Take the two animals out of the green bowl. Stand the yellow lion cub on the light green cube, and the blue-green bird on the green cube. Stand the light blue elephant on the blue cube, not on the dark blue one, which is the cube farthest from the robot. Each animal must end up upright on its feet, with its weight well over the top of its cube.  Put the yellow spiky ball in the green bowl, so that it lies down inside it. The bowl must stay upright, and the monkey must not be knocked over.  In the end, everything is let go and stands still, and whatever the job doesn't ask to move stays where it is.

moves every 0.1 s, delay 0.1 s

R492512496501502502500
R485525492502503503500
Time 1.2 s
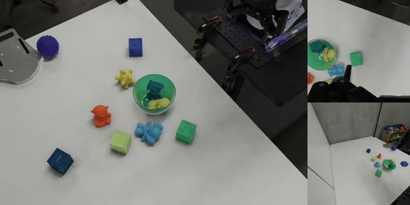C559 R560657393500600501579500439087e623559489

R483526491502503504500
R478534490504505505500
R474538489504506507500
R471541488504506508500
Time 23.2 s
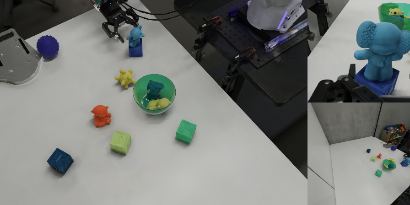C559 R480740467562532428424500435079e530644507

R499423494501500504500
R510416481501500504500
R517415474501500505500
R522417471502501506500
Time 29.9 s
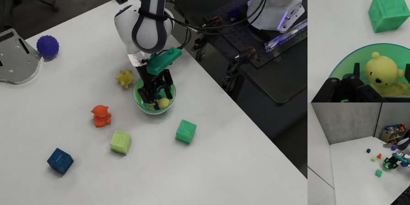C559 R511748395538578451437483424067e532600472

R500502499
hold
hold
hold
R500501500500500500460
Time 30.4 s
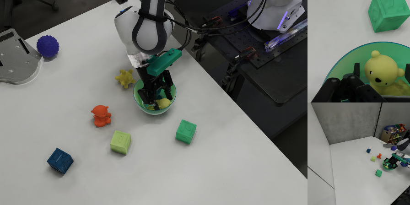C559 R511749394538578451437483424067e532601471

R500501500500500500460
R500500500500500499460
R500500500500500500460
R500500500500500499460
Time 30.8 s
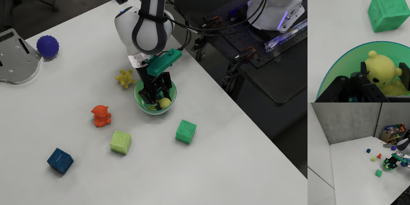C559 R511749394538578451437483424050e532601471

R500500500500500499460
R500500500500500499460
hold
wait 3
R500487501
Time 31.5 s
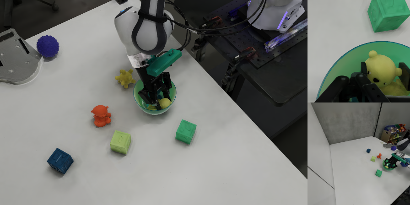C559 R511749394538578451437483424050e532601471

R500475502
R500458504
R500442506
R501430507
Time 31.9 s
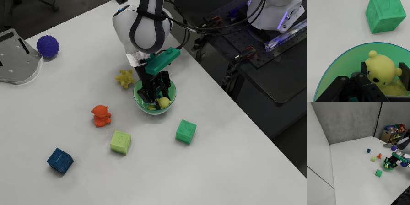C559 R509746394539577450437483424050e534598471

R505424510
R501429503500504499490
R496437496498507498490
R490458485495510497490
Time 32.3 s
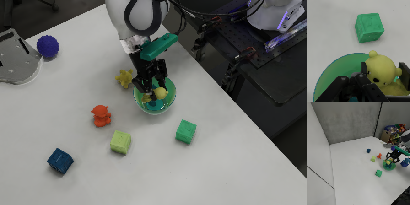C559 R506728392538577448436481425050e540587472

R485478477493511496490
R481492470491512495490
R483498474492510495490
R479502470491510495490
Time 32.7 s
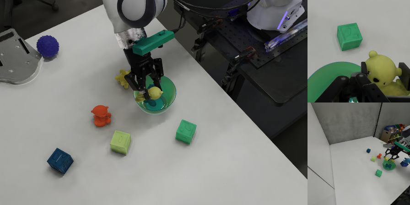C559 R501720386534572440429478433050e542586472

R474504467490511495490
R469503462488512495490
R473502468490511496490
R472503466490511496490
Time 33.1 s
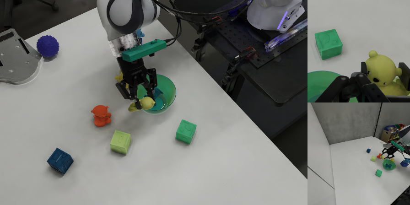C559 R494722377532565431422477442050e537593473

R470503465489511496490
R469502464489511495490
R471501468490509496490
R475505473491508497490
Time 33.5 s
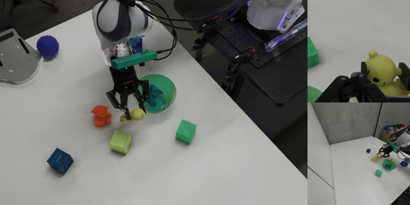C559 R487723368528556423416476451050e531602473

R480507477493506498490
R484508481494505498490
R487507484495504499490
R489504486495504499490
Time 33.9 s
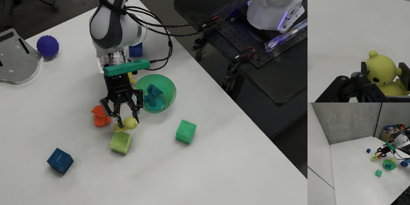C559 R482727363526551418413476457050e528611472

R490502488496503500490
R490500490496503500490
R491500491496503500490
R491499491496503500490
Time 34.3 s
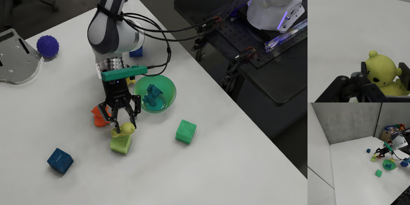C559 R480730360525548416412476460050e526616471

R493498492497502500490
R495496494497502500490
R496494496
R497493497
